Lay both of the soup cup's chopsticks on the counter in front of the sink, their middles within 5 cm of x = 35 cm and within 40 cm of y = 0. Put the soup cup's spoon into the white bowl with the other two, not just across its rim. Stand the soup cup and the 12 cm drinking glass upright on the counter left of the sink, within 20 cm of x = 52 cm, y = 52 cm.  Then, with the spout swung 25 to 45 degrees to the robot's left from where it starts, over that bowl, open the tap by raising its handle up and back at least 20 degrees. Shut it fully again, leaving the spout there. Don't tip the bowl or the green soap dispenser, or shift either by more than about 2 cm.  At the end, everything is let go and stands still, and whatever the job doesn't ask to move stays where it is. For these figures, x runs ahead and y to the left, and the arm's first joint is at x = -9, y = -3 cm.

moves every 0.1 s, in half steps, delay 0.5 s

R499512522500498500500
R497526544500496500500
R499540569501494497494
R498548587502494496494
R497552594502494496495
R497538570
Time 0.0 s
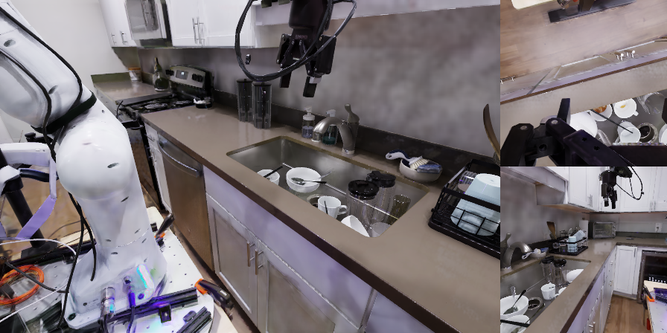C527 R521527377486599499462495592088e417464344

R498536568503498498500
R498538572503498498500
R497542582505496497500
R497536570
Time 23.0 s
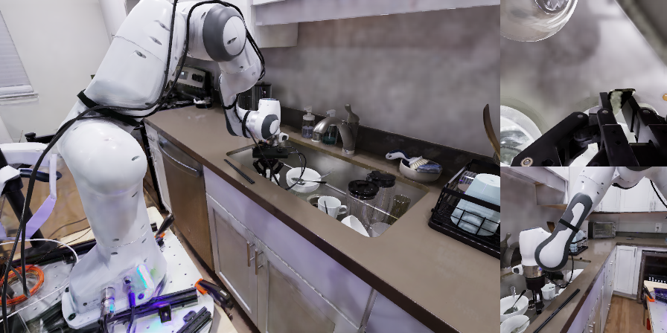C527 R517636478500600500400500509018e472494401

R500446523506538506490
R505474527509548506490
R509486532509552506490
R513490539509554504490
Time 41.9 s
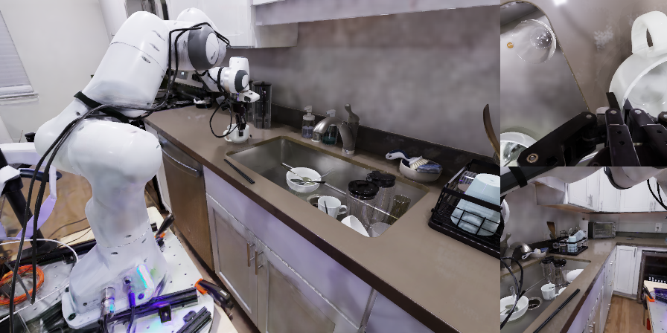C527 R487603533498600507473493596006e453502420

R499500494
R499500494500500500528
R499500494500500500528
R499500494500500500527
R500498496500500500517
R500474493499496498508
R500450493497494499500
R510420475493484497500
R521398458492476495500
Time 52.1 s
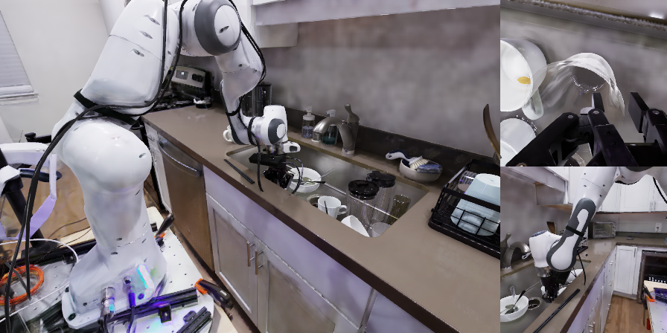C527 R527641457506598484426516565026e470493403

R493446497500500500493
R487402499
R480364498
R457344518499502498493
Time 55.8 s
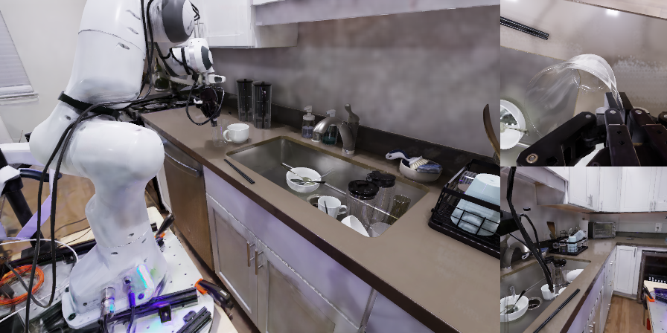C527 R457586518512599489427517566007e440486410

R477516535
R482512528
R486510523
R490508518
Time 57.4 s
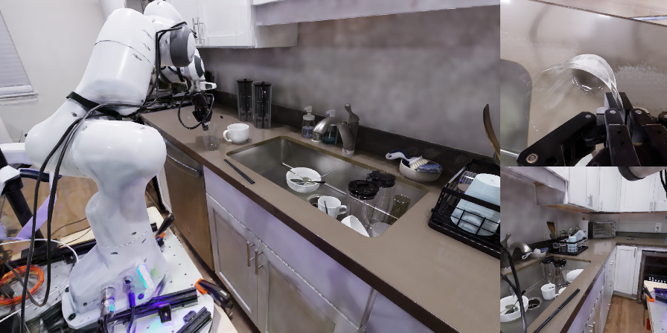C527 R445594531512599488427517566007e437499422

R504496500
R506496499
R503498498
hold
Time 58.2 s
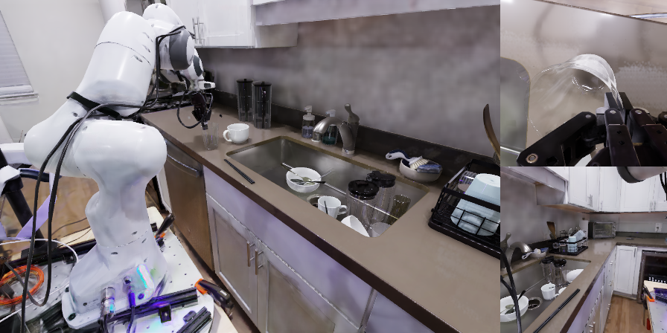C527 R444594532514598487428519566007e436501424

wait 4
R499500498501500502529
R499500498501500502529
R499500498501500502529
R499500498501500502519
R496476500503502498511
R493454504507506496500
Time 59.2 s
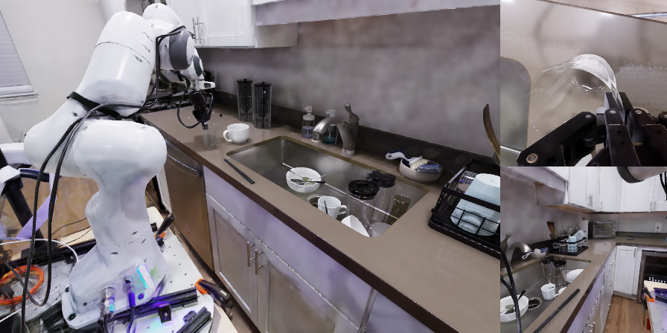C527 R444594532514598487428519566007e436501424

R509418499511512488506
R526394493517518482505
R554408478516518480508
R574434463514516482500
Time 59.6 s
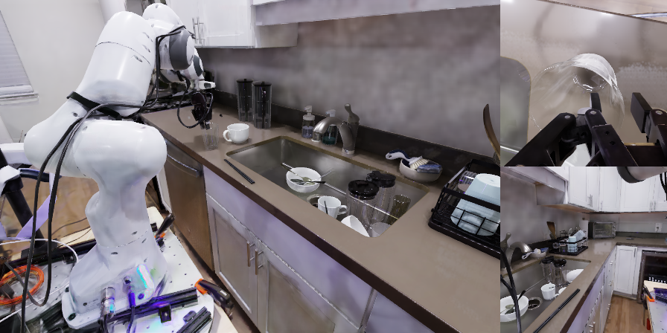C527 R444594532514598487428519566036e436500423

R587460455513516483500
R565488464511510488500
R565496464510510489500
R569496464511510488500
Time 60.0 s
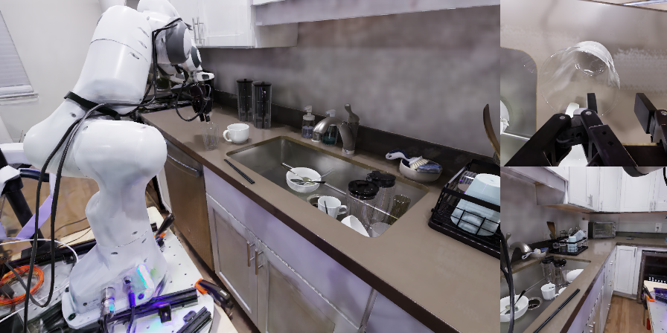C527 R446582534517598493432517571042e435496420

R580492462513512487500
R559492470511508491500
R561490466511508491507
R566488466512508490507
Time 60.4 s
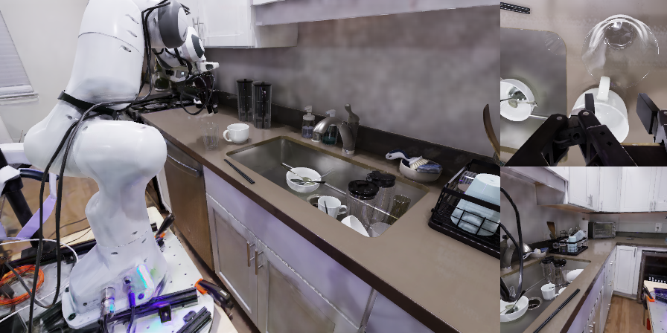C527 R457574530525597497438518576046e436488414

R576486464514510489505
R557492471512508493500
R561490469512508493500
R564488470512508490500
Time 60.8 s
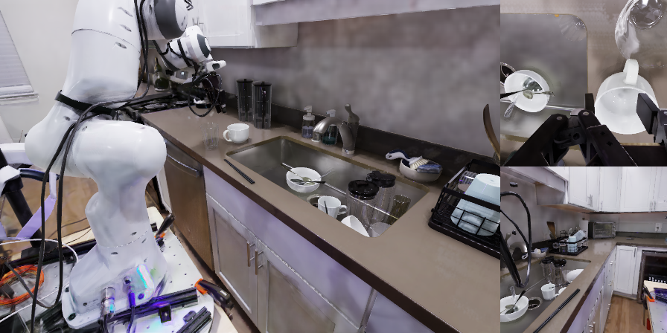C527 R468572526530595499443518580047e437484409

R576486467514510489500
R556492472511508491500
R557490471512508490507
R562488471512508490507
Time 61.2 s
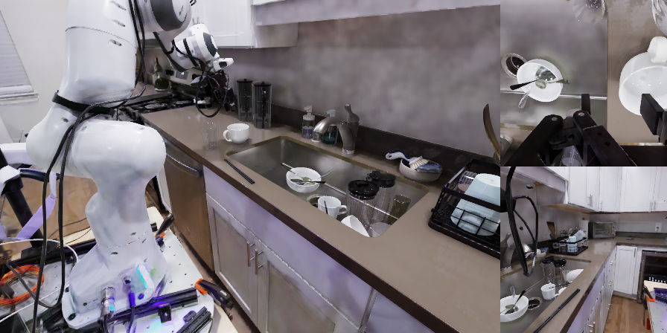C527 R479570522534594502447517583052e439480404

R572486469514508489506
R555490475512506493500
R558492473514506491500
R562490471512508490500
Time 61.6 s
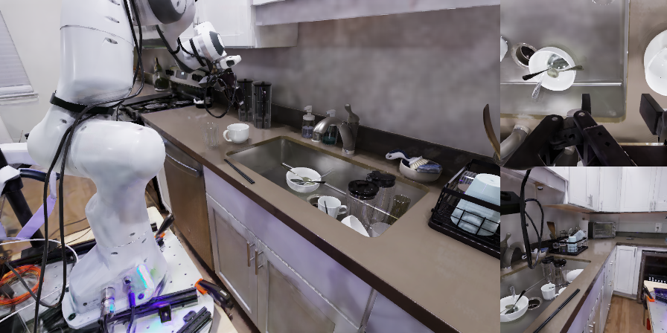C527 R489568518539592504452516586052e440478401

R571490467514508489500
R552494474511506491500
R555494470511506491508
R558494468512508490508
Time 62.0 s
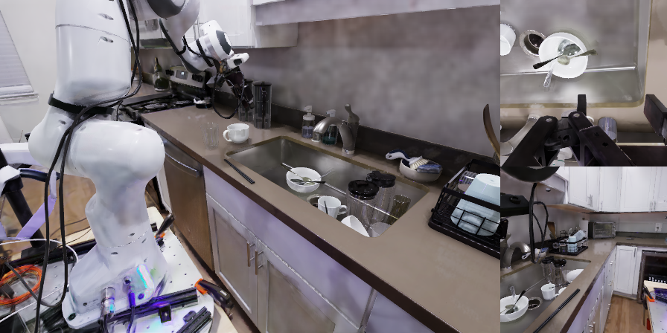C527 R500565514544590507457514589060e441475397

R569492464514508489506
R553494471512506493500
R554496469514506491500
R556496465512506490500
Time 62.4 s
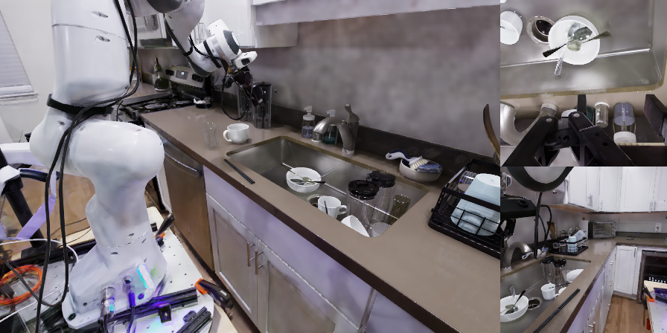C527 R511563509549587509462512592060e442474394

R566496459514508489500
R548500467512504493500
R548500467512504493507
R543500471512504493507
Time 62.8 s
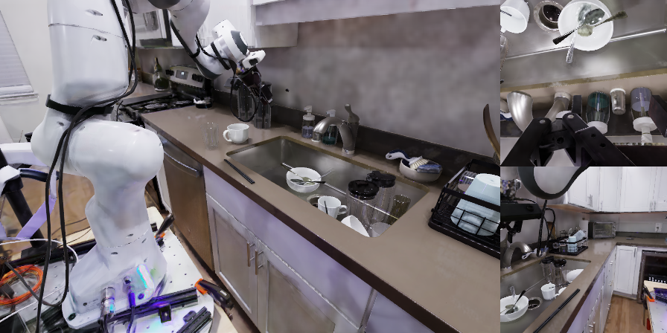C527 R521561504554584510467510594067e443473391

R543500471512504493506
R537502472510504494500
R527502479508502495500
R520502483508502495500
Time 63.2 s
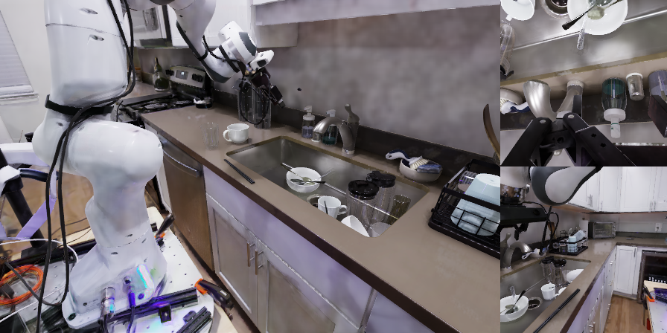C527 R531560498558580512471507596068e445472389

R514502489507500496500
R512502490507500496500
R512502493508500497500
R512504493508500497500
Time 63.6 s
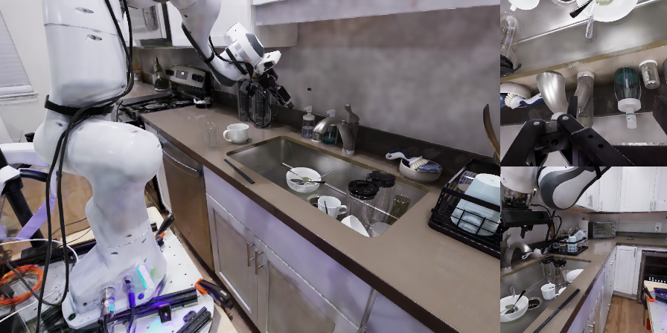C527 R539560493562578513475504597074e446471387

R509504492506500499500
R509504492505498497500
R505502497
hold
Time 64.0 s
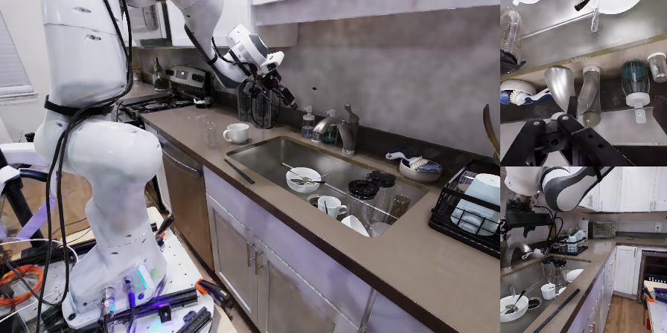C527 R543560491564576513477503597074e446471386

R497502502
R495502503
R495502503
R496504500
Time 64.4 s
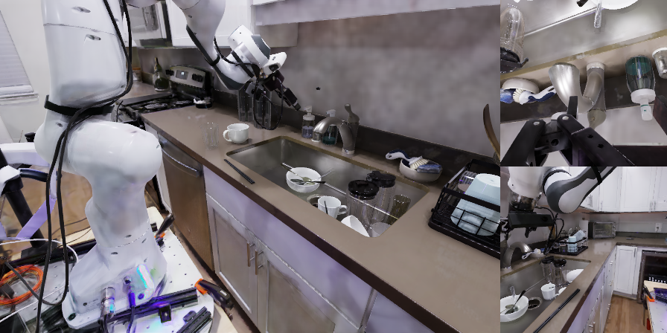C527 R545560489565575513478502598074e447471386

R497502499
hold
hold
hold
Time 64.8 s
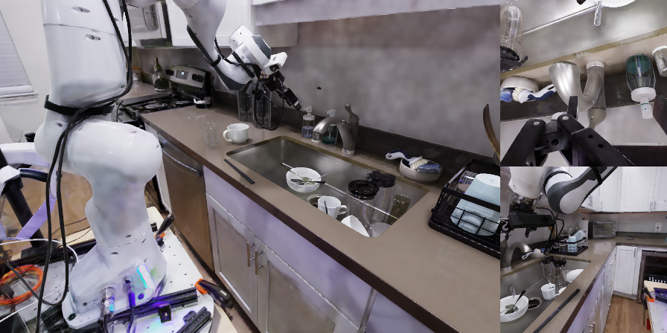C527 R545560489565574514478501597074e447471386

hold
hold
hold
hold
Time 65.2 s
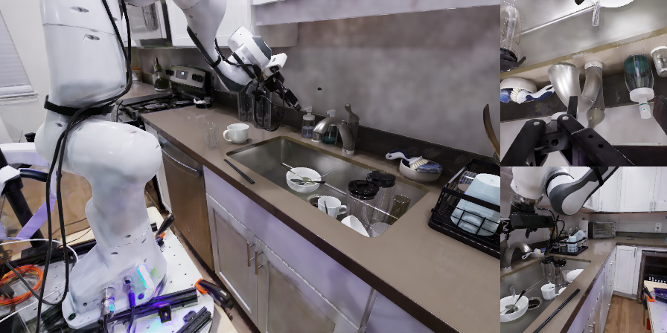C527 R545560489565574515477500597074e447471385

hold
R522502486500490500500
R541504472500480500500
R562508456498468501500
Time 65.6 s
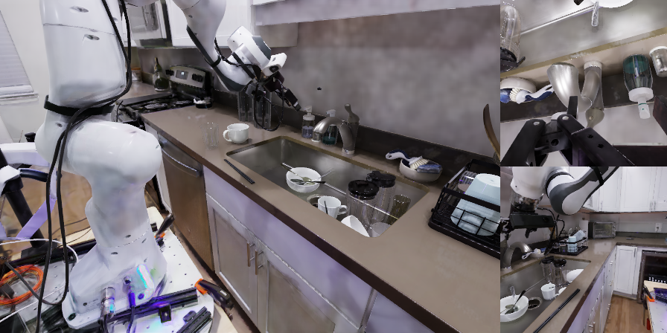C527 R545560489565574516476500597074e447471385

R575510443497462499500
R571508444498464501500
R570516454498464501500
R571524467498462501500
R556528484497468499500
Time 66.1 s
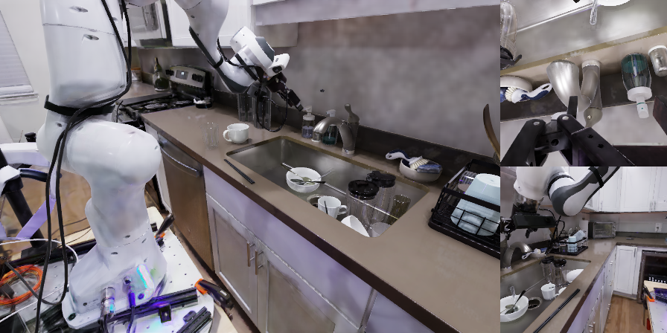C527 R548561488564574520472499596074e448471384

R556548507497480499500
R555564527497488499500
R547558537500494500500
R551554544
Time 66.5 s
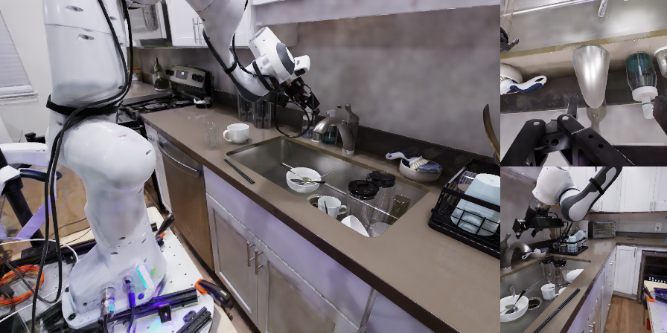C527 R560562479559574531455499589074e453471381

R554550541500500500500
R554546541499506498490
R553544543499510498490
R534532559499516498491
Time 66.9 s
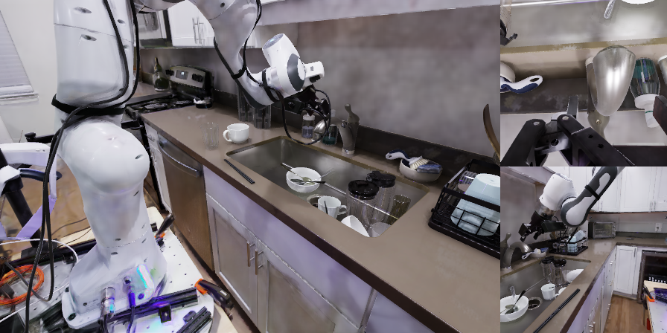C527 R566567476556575536447500585074e458473382

R515522576497520499500
R498512591497522499500
R492504600496524500500
R497502604494524499500
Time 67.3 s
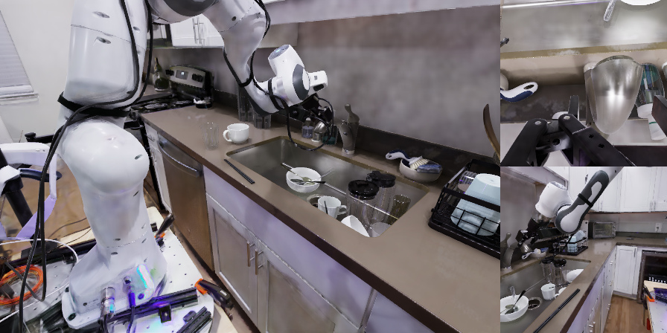C527 R570574480556575535447499585068e463478387

R505502603496524498500
R515504595496524498500
R519506587496522498500
R521504572496518498500
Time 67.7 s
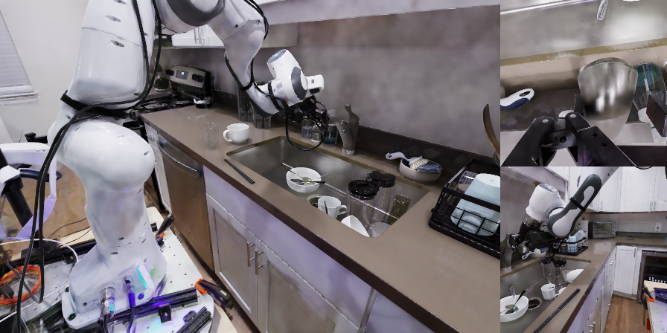C527 R570578488557576531455498589064e463482395

R520502563498514497500
R508478542498502497500
R494456528499494494500
R481428507499482494500
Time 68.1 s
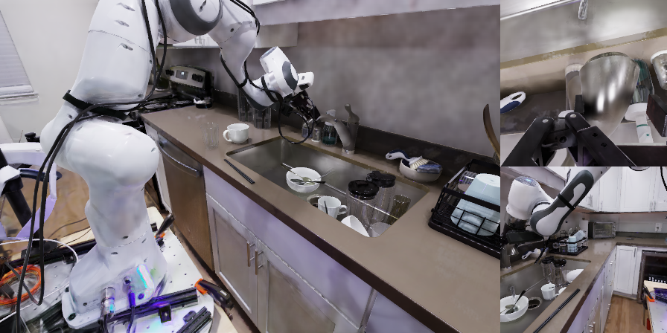C527 R567577500559577524465498594064e461486402

R471406492499474494500
R489418464499468494475
R507442436498466497475
R517472430499470498478
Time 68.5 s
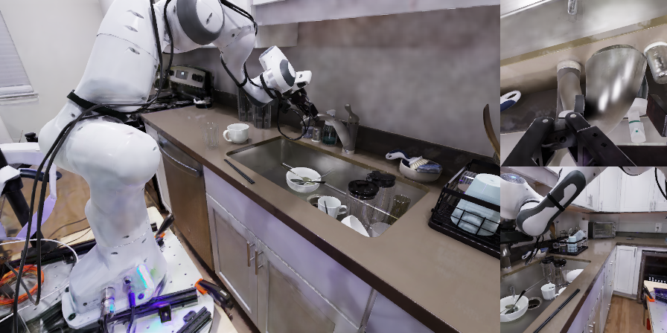C527 R568576507560577521469498595064e461490406

R531494426499472498470
R536506430500472500480
R533510439500476500481
R544514446499474498473
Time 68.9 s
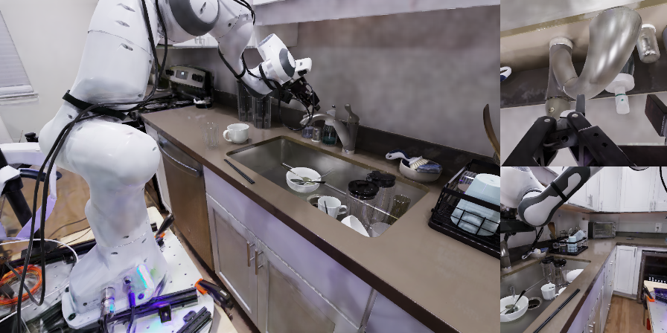C527 R568564507561574529459499591056e460485402

R552516451499474498483
R539514468499478498484
R542522488501488497492
R545534507502496496500
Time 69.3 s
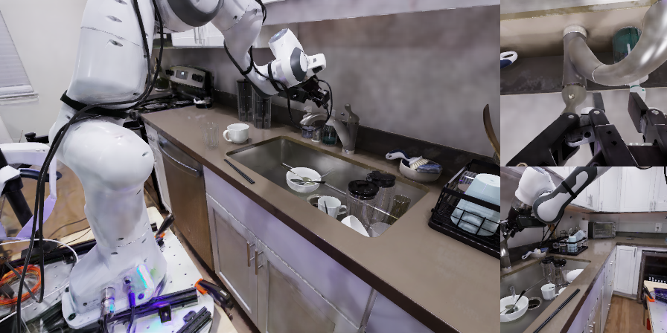C527 R575561495558573537447499585026e463481393

R549546529505500497500
R559552541504500495500
R567534543
R568516545
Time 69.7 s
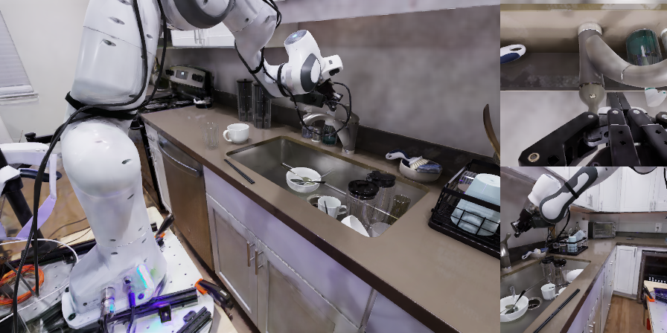C527 R582562487555572542439500580003e469481386

R562494546502502496490
R555480543
R553478543
R550478546
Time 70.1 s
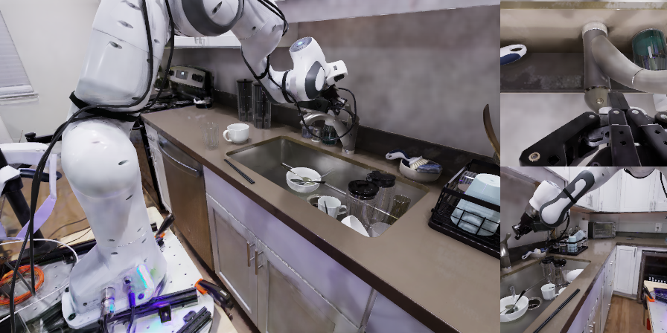C527 R587566487555571543439499579002e473485387

R544488543
R539496539
R536500539
R534504535
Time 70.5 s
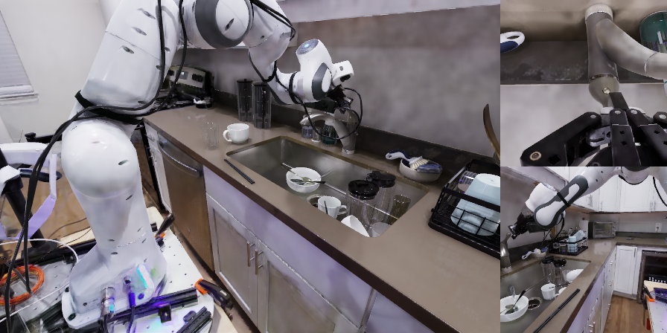C527 R594564491557569544440499580000e477490390

R534506535
R530508533
R525512529
R520516525
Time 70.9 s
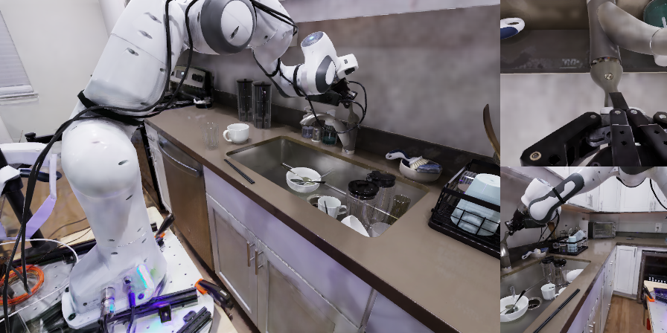C527 R598560494558569543440499580000e478492391

R517518523
R514520519
R513512518
R511500514
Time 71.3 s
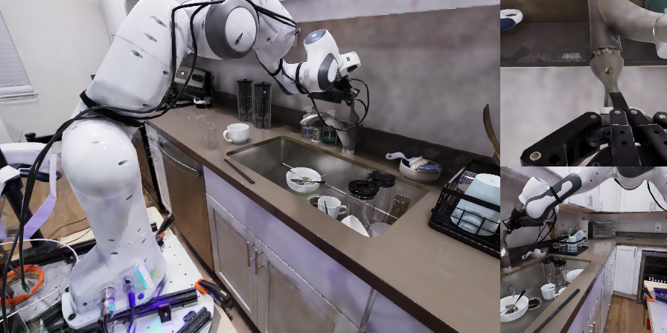C527 R600558496558569543440500580000e480494393

R506488510
R503482505
R501480502
R501482502
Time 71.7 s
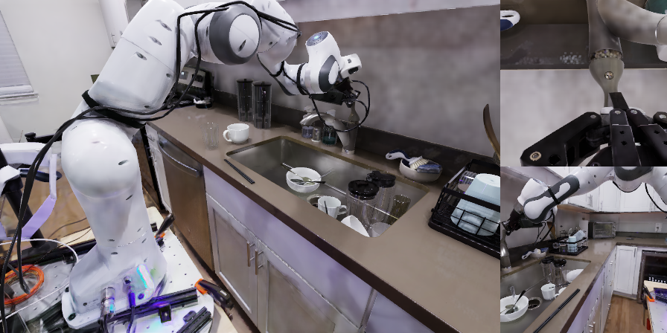C527 R602561497557570543440499580000e481497394

R499486498
R498492497
R500496496
R499498494
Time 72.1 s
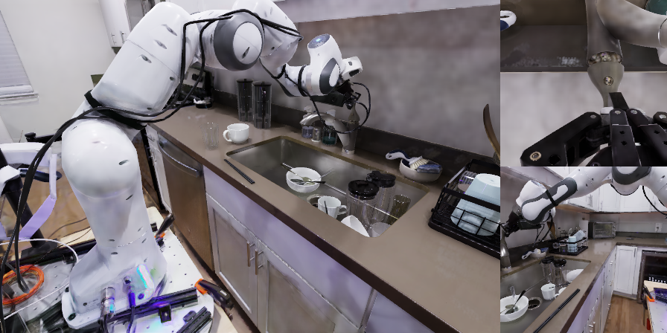C527 R603563499556570544439499579000e482499395

R499498494
R499498494
R499498494
R499498494
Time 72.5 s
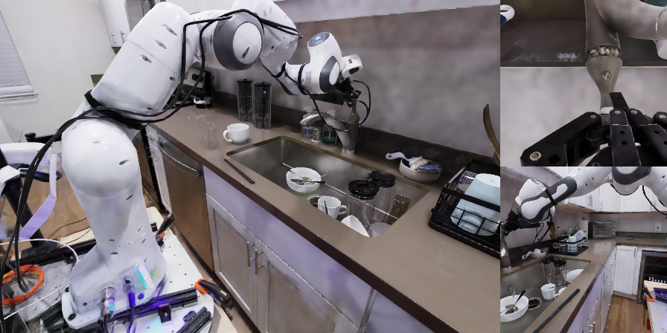C527 R603561500557570544439499579000e482499395

R497502495
R495506496
R493510497
R493510497
R483492487502500499500
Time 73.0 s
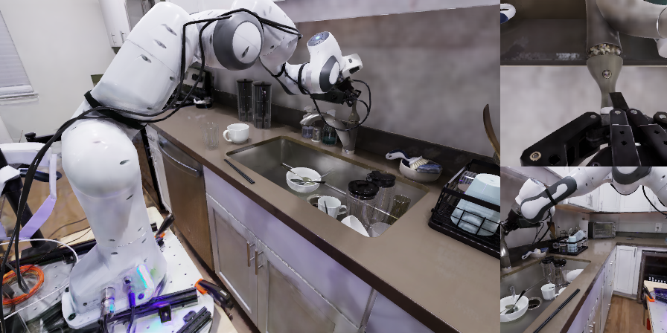C527 R603560500557570544439500579000e482499395

R469470477504500495500
R484442489506500491500
R502422503508500490500
R528442525506502491500
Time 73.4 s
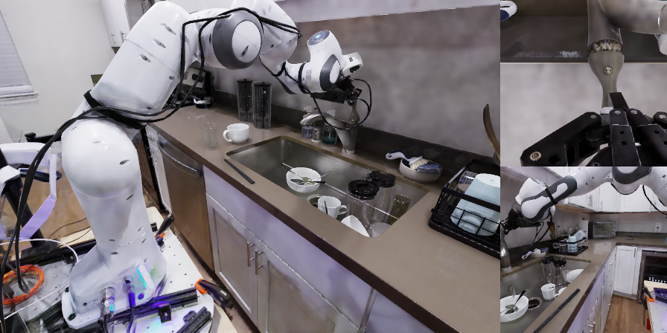C527 R603559499557569544439500579000e482498395

R549472540506502494500
R558512547
R561544552
R543552539
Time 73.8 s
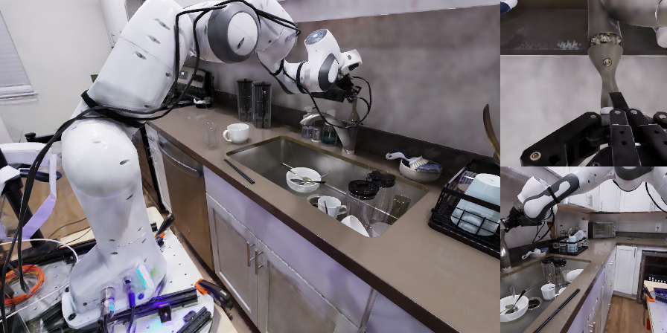C527 R602554498560565546439500579000e480496394

R527548523
R506536506
R500500500500500500500
hold
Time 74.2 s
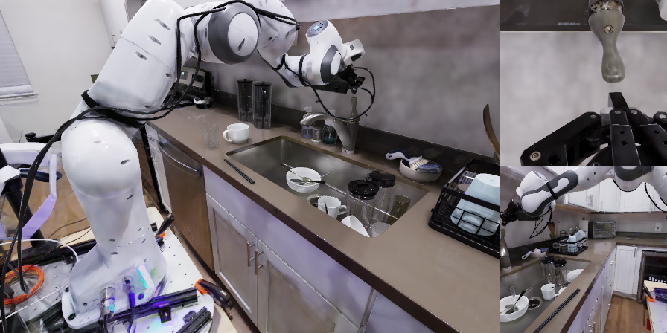C527 R606548501562562548439500579000e481497395

hold
hold
hold
hold
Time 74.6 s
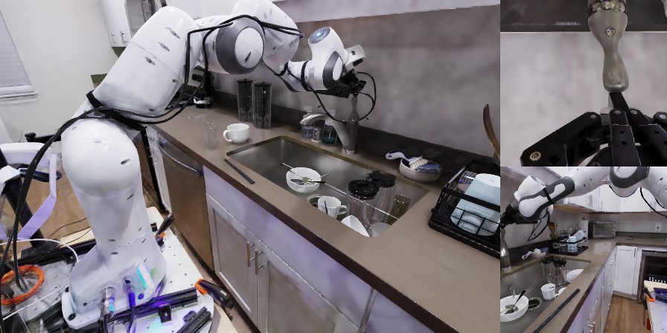C527 R608551503563561548439499579000e483502397

R509502506
R515502512
R521502515498500501500
R523504518
R524510520
R524518523
R521522522
R521524522
R519520519
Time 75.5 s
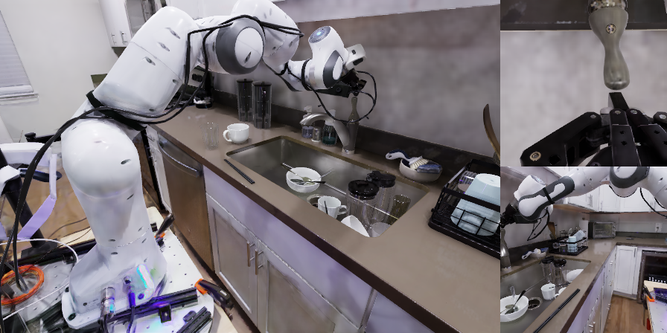C527 R609550503563561548440499580000e483502397

R517514515
R515510512
R512510511
R511508510
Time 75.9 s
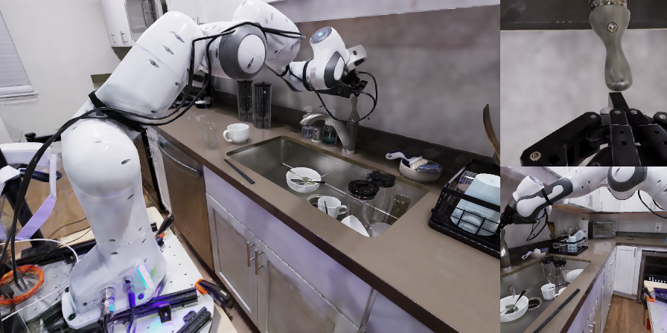C527 R610551504563562548440499580000e484505398

R509506511
R507504507
R506502506
R502498503
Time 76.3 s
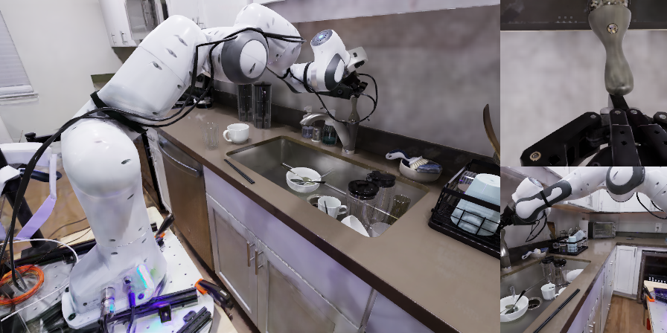C527 R611553505563561548440499580000e485507399

R500496500
R499494498
R499494498
R499494498
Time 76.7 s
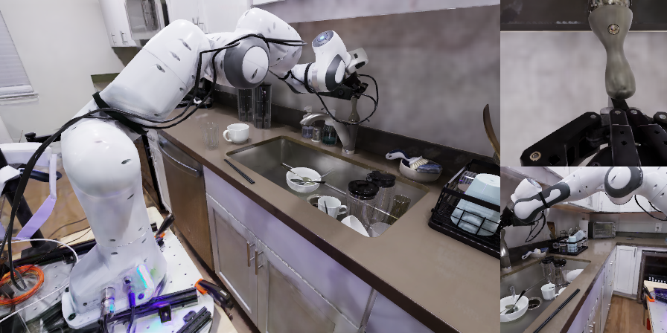C527 R612554506562562548439500580000e486509400

R501494497
R500494496
R500494496
R500496496
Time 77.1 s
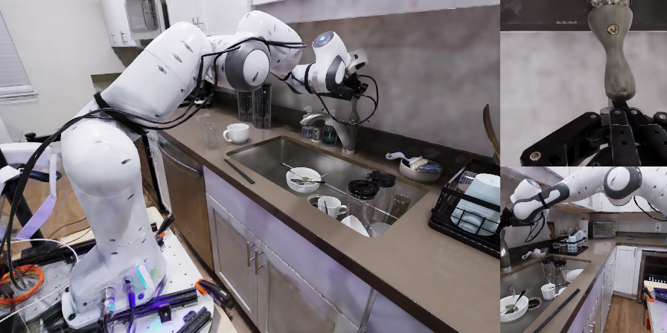C527 R613554507562562548439500580000e486510400

R500496496
R492500491
R485506488
R477512482
R468518475
R462522470
R456530464
R461530468
R460534466
R463536467496502505500
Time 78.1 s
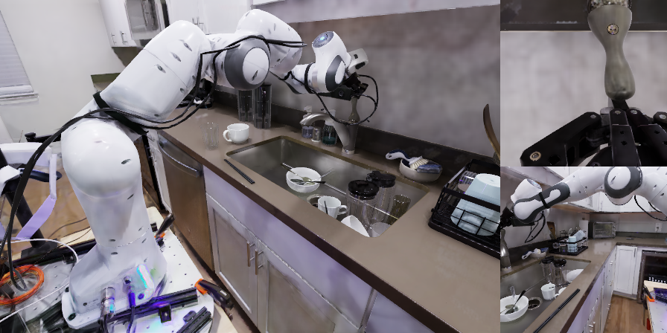C527 R612554506562561548439500579000e486509399

R464536468496502505500
R468536471498504504500
R469536472
R471538473
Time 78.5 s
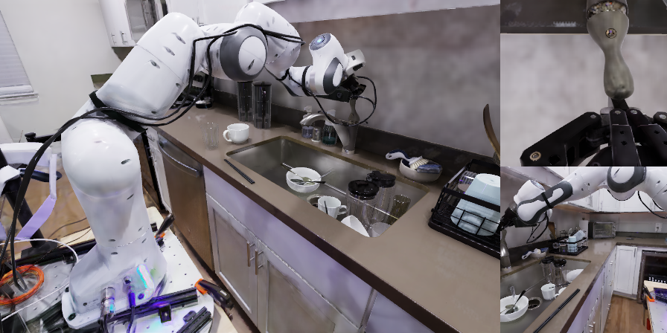C527 R609554504563560549438500579000e484505398

R471540473
R471540476
R475534478
R478530481
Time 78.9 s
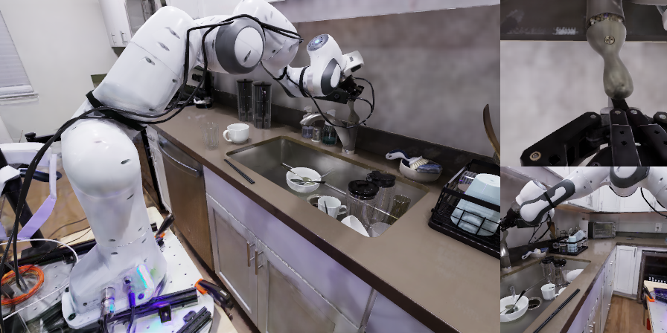C527 R607555502562561549438500578000e483501397

R482526483
R483524485
R483524485
R486522485
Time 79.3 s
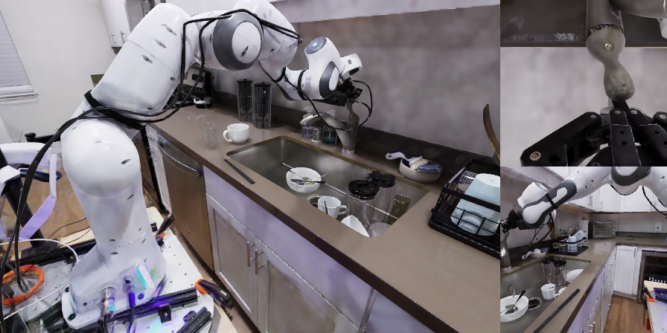C527 R605558501562561549438499579000e482500396

R489516490
R492514491
R493516493
R493516493
